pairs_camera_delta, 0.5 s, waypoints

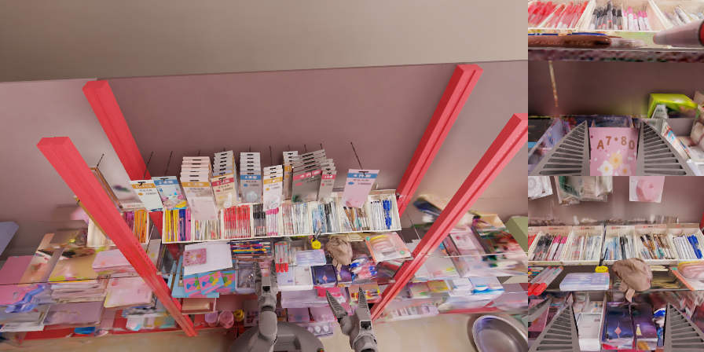R 308 446 1079, -5 -43 90, 100 -6 3, 118. L 7 424 1359, -3 -53 85, 100 -5 0, 69. Camera 1421, -2 -69 -72

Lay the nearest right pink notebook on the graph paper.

L: position x=-1 y=-16 z=-20 rotation rx=+0.0 ry=-0.5 rz=+0.3 grip=-11
